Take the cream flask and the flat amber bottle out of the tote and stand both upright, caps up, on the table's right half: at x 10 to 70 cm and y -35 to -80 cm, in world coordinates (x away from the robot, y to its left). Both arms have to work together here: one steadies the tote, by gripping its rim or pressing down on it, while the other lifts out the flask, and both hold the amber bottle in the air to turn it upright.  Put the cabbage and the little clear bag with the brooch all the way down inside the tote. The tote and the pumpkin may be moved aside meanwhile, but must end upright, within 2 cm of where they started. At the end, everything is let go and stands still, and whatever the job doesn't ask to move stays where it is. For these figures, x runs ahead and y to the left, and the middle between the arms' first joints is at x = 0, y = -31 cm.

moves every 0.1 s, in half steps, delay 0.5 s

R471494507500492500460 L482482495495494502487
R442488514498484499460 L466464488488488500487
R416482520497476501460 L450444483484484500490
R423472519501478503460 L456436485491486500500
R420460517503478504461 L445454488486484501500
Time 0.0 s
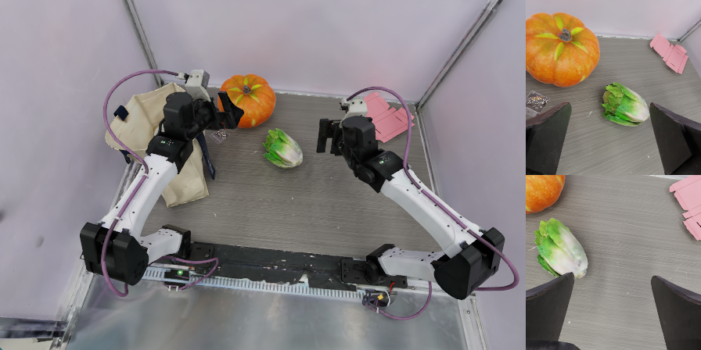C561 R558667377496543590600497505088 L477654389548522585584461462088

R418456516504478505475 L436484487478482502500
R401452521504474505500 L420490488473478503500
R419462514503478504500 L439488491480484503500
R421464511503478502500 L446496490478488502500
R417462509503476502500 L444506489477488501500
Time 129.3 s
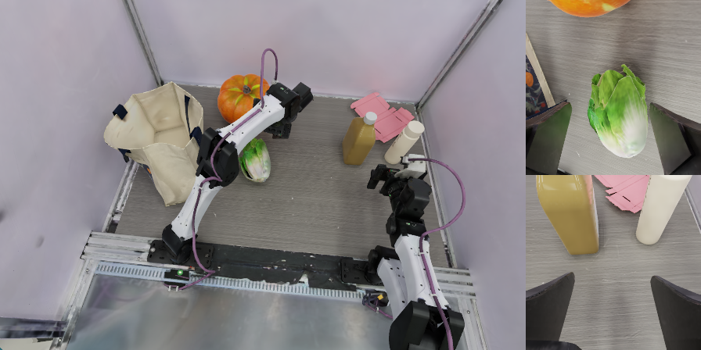C561 R605693361515525596599499485087 L502695400468580550593537502087

L501494503
L502494501
L502496501
L502494501
L502496501
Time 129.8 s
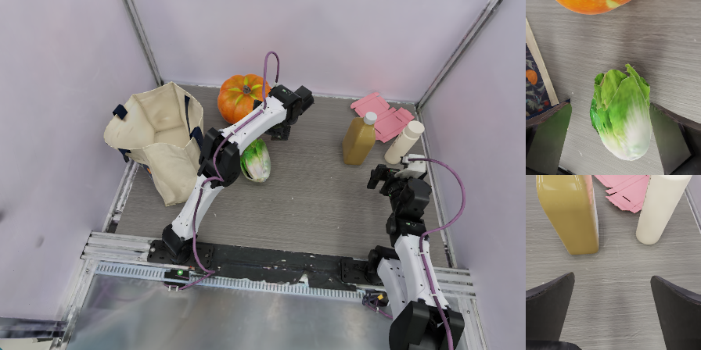C561 R605693361515525596599499485087 L501697399464579549592540502087

L500496500
L500496500
L500496500
L500496500
L500496500
L500496500
L500496500
L500496500
L500496500
L507498504502502497500
L513502510
L520504513503504495500
L527506517503506495500
L518526512
L509546509
L502564505
L495564502
L494544506
L496530507505500491500
L497524510506500490500
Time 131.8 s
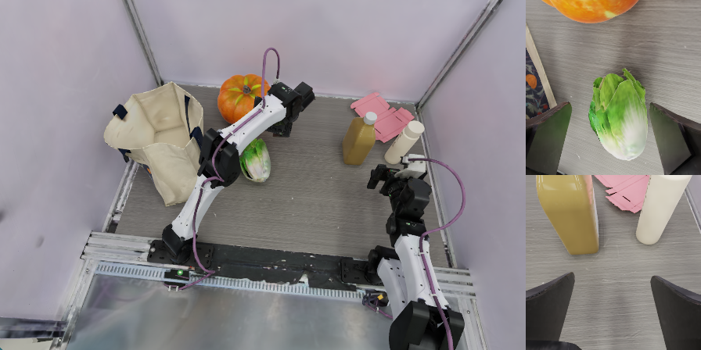C561 R605693361515525596599499485087 L502695401467579552593538502087

L494526510506500490500
L491532511505500491500
L491532509504500493500
L492526510504500493500
L498514508504500493500
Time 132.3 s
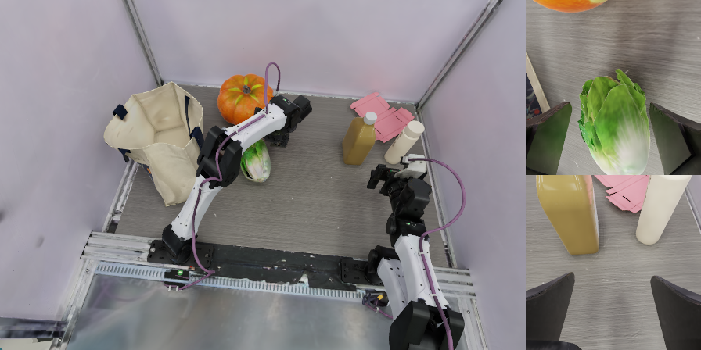C561 R605693361515525596599499485087 L501706400465579550591541499087

L498510508504500493500
L496514507501500494500
L493520505
L490526506
L493526505
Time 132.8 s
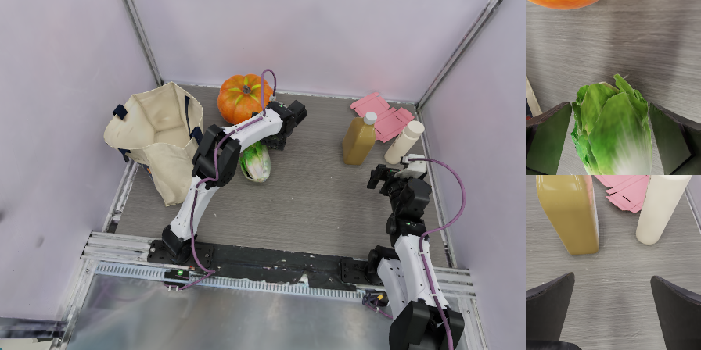C561 R605693361515525596599499485087 L499712400466579551591540499087

L494524503
L497518501
L497516501499498497460
L498516499499498497460
L498514499499498497460
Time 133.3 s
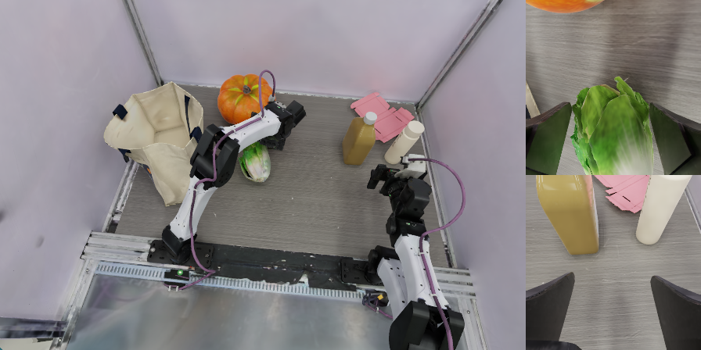C561 R605693361515525596599499485087 L498713401467579552592539499087

L498514499499498497460
L500514500499498497460
L500514500
L500514500
L500512500
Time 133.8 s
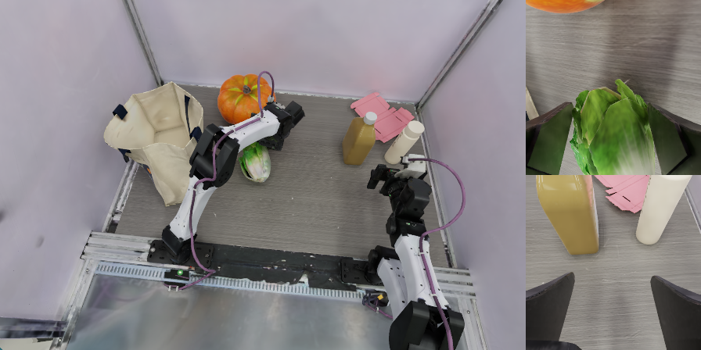C561 R605693361515525596599499485087 L498713401467579552592539499083

L500512500
L500512500
L500512500
L500512500
L501512498
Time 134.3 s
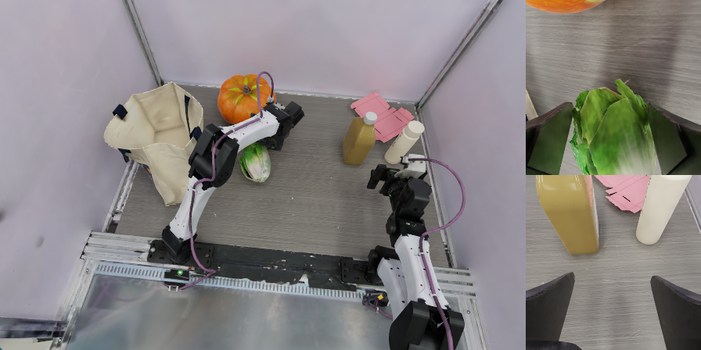C561 R605693361515525596599499485087 L498713401467578553592539500083

L501512498
L501494498
L499476497
L499456497
L499436497
L490406506501498494490
L477384512507498492490
L457360515510498490490
L441330515515496485490
L456346510516500488490
L458334506519502486490
L454338500519502486490
L444332498521500482490
